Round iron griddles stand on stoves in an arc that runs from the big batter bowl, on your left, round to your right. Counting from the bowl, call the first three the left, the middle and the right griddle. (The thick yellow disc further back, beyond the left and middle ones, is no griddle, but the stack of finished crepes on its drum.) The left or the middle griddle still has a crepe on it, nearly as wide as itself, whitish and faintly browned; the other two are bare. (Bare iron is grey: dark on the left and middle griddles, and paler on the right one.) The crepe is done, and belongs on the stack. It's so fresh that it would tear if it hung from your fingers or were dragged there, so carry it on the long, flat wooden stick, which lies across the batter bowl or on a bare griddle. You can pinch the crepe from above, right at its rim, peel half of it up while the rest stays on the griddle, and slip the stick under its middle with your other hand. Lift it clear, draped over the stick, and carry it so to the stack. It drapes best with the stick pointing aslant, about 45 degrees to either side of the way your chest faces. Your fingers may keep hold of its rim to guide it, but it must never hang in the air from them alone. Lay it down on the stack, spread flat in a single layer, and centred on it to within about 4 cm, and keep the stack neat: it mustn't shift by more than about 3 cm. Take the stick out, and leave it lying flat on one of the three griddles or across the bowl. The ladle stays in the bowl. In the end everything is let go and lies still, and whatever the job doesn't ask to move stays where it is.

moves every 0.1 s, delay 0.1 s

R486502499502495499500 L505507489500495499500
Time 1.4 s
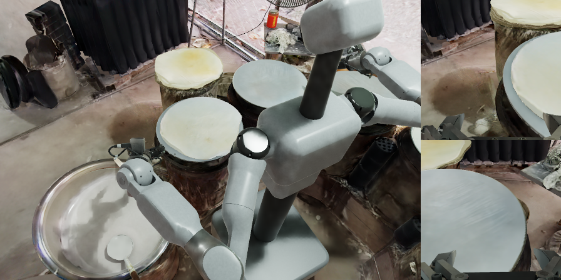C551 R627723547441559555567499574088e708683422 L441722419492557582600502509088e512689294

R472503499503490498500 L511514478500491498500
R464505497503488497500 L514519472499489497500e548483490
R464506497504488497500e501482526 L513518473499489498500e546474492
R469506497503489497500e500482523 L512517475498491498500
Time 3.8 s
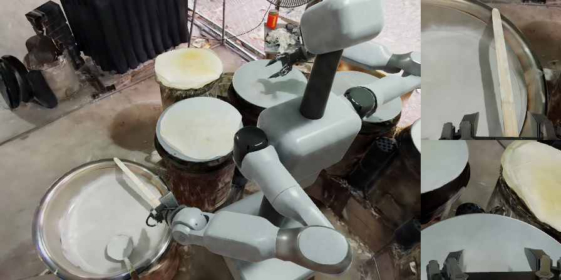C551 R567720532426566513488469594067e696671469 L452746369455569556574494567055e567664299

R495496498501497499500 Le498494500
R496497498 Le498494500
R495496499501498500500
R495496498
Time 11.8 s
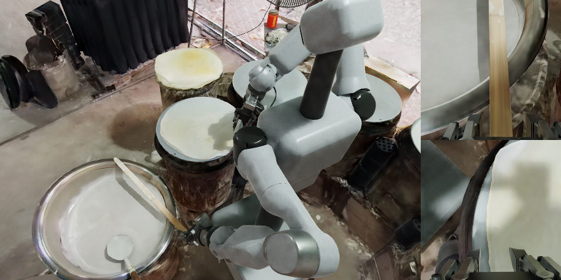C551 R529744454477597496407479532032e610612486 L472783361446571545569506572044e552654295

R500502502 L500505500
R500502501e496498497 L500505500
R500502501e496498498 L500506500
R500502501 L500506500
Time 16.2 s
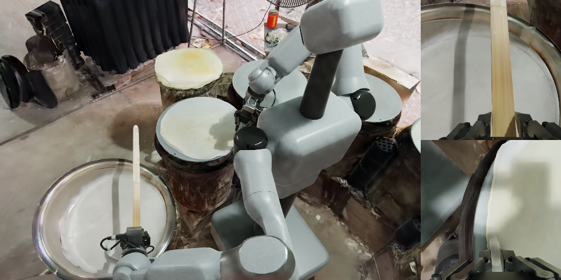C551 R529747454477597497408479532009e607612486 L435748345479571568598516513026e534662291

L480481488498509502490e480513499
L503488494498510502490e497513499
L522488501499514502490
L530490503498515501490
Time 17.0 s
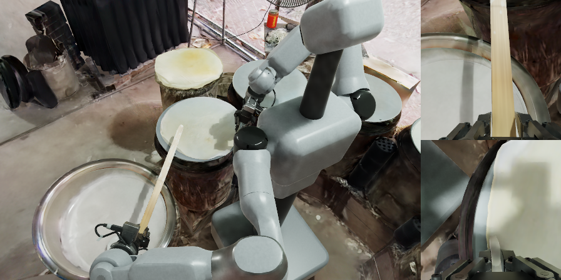C551 R529747454477597497408479532009e607612486 L446739344503574567595519475026e531662291

L532495505499511500490
L532496505499511500490
L534496506498512500490
L531496506498511500490
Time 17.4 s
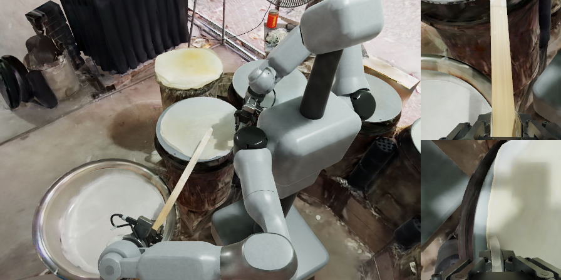C551 R529747454477597497408479532009e608612486 L460737346514576563589518459026e536659291

R495491502500500502491 L531496505498512500490
R489483504501500504491 L533496505498512500490
R482475506503500507491 L521497504499507500490
R480471507503500508491 L507499501
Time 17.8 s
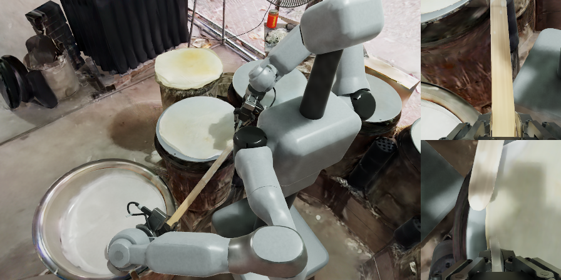C551 R526743455473596498408476532009e610611486 L472735348524578558581517444026e539655292

R479469508503500509491
R479469507503500508491
R479469508504500508491
R479469508504500508491
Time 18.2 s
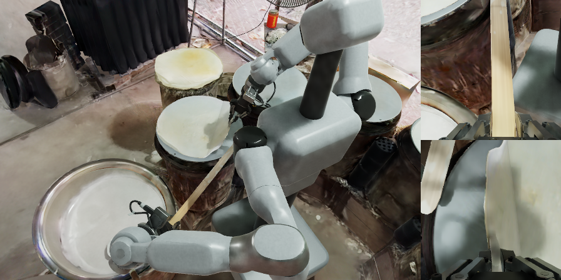C551 R519731458463593501412464530009e616608483 L473735348525578558581516444026e540654293

R479469508503500509491
R478468509503500509491
R477468509503500508491e508492490
R475468509503500509491e505491489
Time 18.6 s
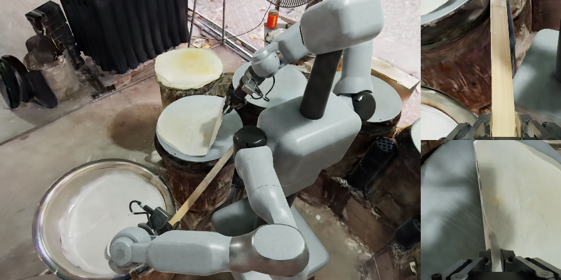C551 R511719461453588505416454528009e621606481 L473735348525578558581517444026e540654293

R483478506502500506491
R484479505502500506491
R479473507503500507491
R483478506502500506491
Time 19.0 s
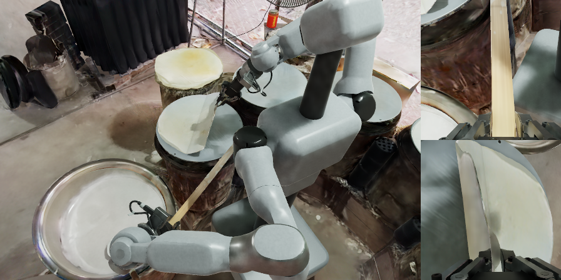C551 R504710463445583508421445527009e622603478 L473735348525578558581517444026e540654293

R485480505502500506491
R485480505502500506491
R484479506502500506491
R488485504502500504491
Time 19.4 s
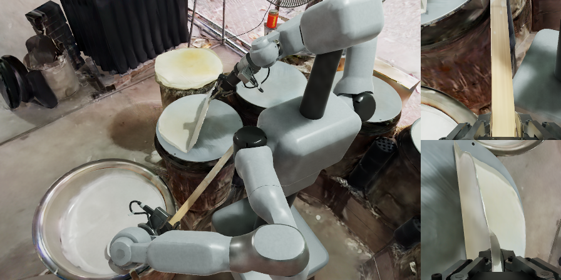C551 R498703465439579510425439525009e623603477 L473735348525578558581517444026e540654293

R491487503501500503491
R491488503501500503491
R491488503501500503491e500496495
R493490502501500503491e500496494
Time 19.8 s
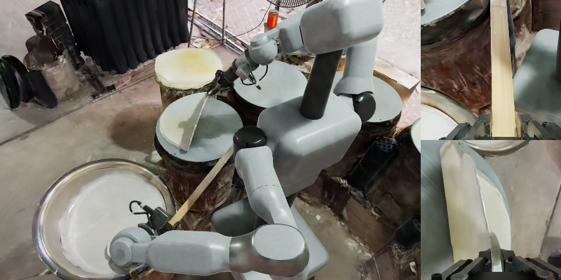C551 R494698466436576511427436524009e623603477 L473735348525578558581517444026e540654293

R495492502
R496494502501501502491
R495494502
R496494501
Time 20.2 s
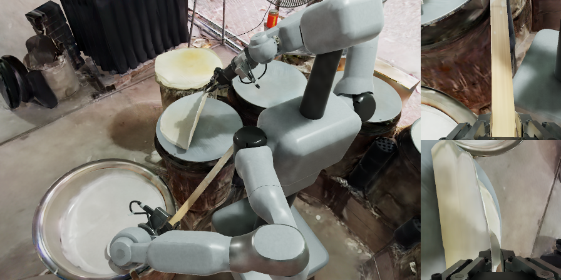C551 R493696467434574512429433524009e623601476 L473735348525578558581517444026e540654293

R495493500500500502491
R496494500
R498497499
R499498499
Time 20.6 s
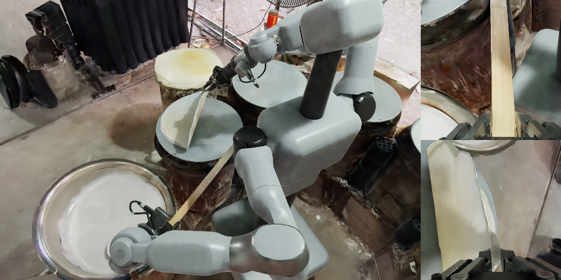C551 R491695468433573512430432524009e623601475 L473735348525578558581517444026e540654293

R499498499
R499498499
R499498499
hold
hold
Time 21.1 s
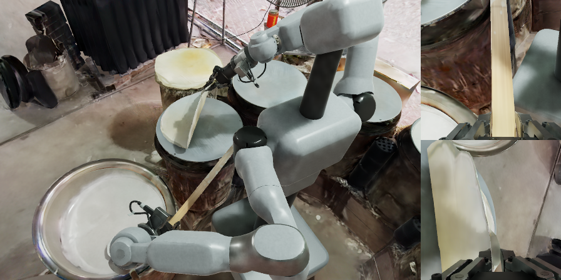C551 R491694467433573512430432524009e623601475 L473735348525578558581517444026e540654293

hold
hold
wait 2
L499501515502496502490
L498503530504492503490
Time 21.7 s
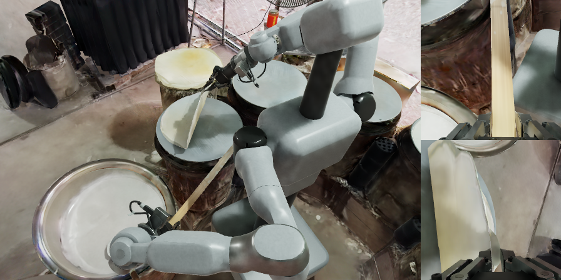C551 R491694467433573512431432524009e623601476 L472735349523578559582517445026e541654293

L501503527504495502490
L502503527503495502490e513519499
L499503533504492503490e517522499
L499502540506492504490
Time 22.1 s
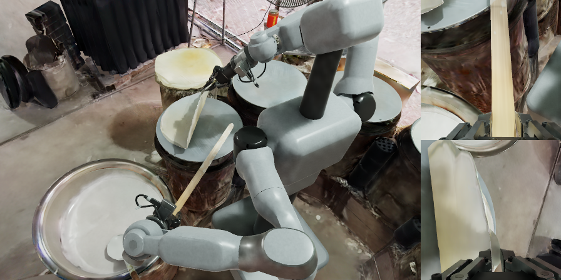C551 R491694467433573512431432524009e623601476 L471737360514575564586523455026e546659293

L501502526503496502490
L502502525503496502490
L499503532504493503490
L502504538504493503490
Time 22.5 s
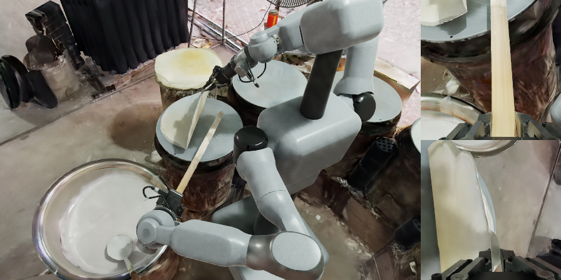C551 R491694467433573512431432524009e623601476 L470738372504572569589529465026e550664293

L503502526503496502490
L505501526500500499490e494515498
L504501531498500497490e481514495
L505499540499502497490
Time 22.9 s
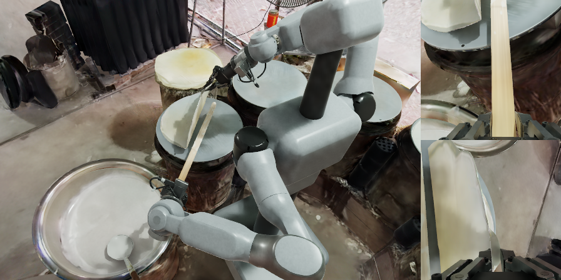C551 R491694467433573512431432524009e623601476 L471739383500571570591529471026e551668293

L504499526
L505499525498503497490
L504500531496503495490
L507500538495505495490e448510497
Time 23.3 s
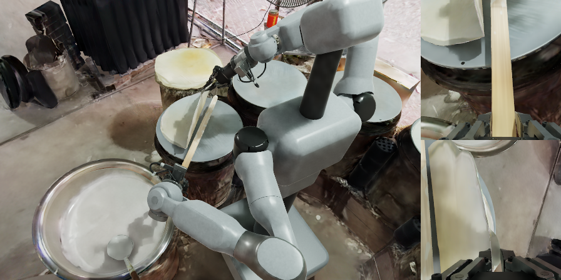C551 R491694467433573512431432524009e623601476 L472740395505573568592523469026e540670291

L505500524497503497490e467513499
L501498526498502497490
L498500532496501494490
L499499531497502495490
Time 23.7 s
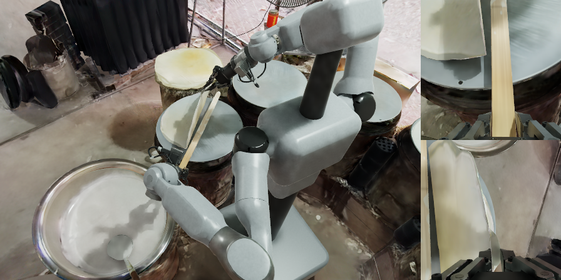C551 R491694467433573512431432524009e623601475 L473740407512576564593514466026e523672291

R500498500 L489497523498500497490
R501497500 L479494521498497498490
R502492499501500501491 L475483518500497501490
R503489498 L476473513502499505490
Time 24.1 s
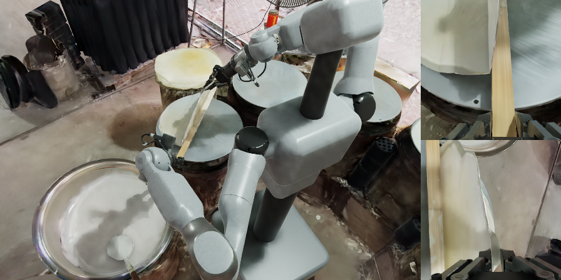C551 R491693467432572512431432524009e624601475 L469738416515577561594508467026e505673294

R503494498 L484480507502499504490
R503494499 L486479506502500505490
R504491499500500501491 L483473506502500506490e494493502
R502491499 L486478506502500505490e496490502
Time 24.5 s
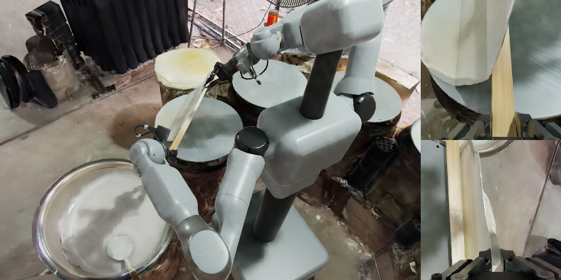C551 R492689467431572513432431523009e627600474 L462730419510577563594514468026e502674295

R503493499 L486479505501500505490
R504491498501500500491 L484473507502501506490
R502493499 L487479506502500505490
R501495501 L486479507502500504490
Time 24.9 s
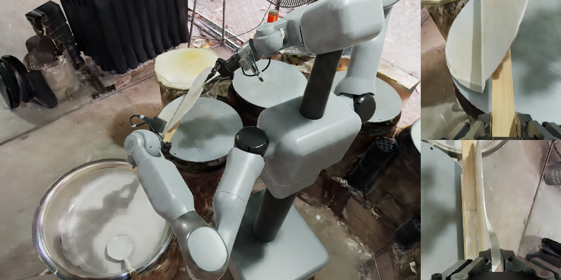C551 R493684467430570513433429523009e630600473 L456721421505576565592521468026e499672296

R501495502500501501491 L482474510502501505490
R500494502e503495492 L484477510502501505490e487494506
R500496502e501494491 L484477510502501505490e486493507
R500497504501502500491 L481474512502502505490
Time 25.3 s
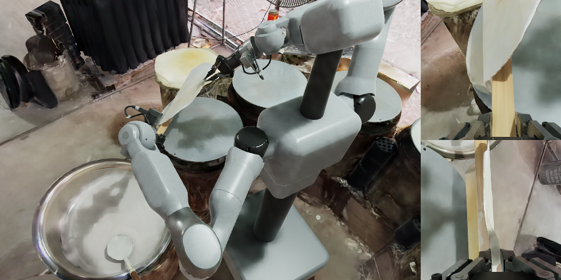C551 R492681467429569514435428523009e631599471 L450713424501574567591527468026e494671298

R500497504 L484478511502502504490
R500497504 L484479510502501504490
R499496503500501500491 L484478509501501505490
R499496503501502501491 L484478509501501504490
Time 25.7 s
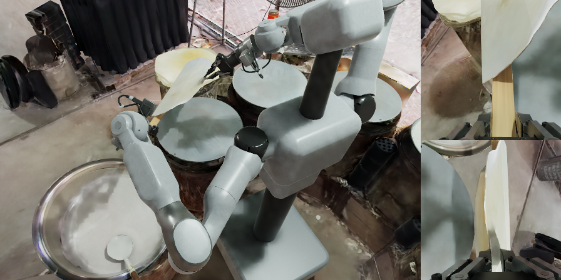C551 R492680469429568516436427524009e631598469 L444704428499573568588533466026e488670301

R500498502 L490485507501500503490
R501500501 L491488505501500503490
R501501501 L491489505
R500500502 L492489505501500502490
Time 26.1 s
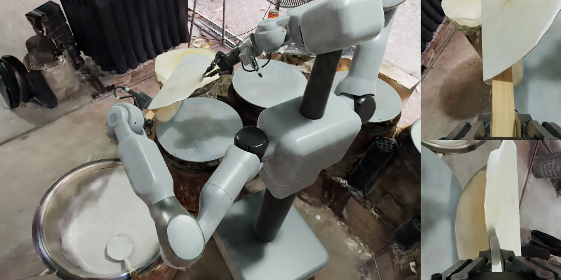C551 R492678469428567517437426525009e631598469 L440699431497572569587536466026e484670303

Re499496493 L493491504
R500501501e499496493 L495492503501500502490
R501501502 L496493503
R501501502500501500491 L496494503
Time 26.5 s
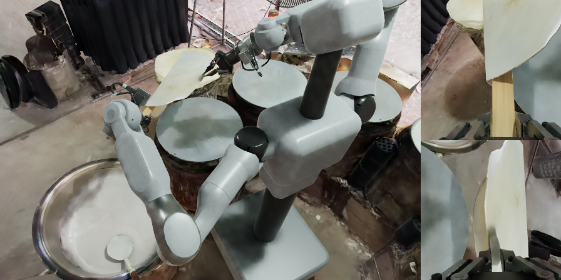C551 R491677470428567517437426524009e631597467 L438696432496572569586538466026e482670305

R501501502 L496494503501501501490
R501501502 L496494503
R501502501 L496494502
R501502501 L498495502
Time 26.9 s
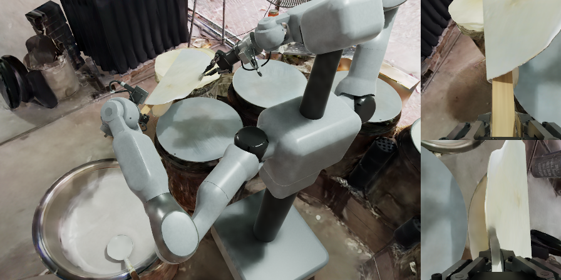C551 R491677470428567518437426525009e631597467 L437695433496571570585539465026e481670305

R501502501 L499497501
R501502501 L499498501
R501502501 L499498500
R501501501 L499498500
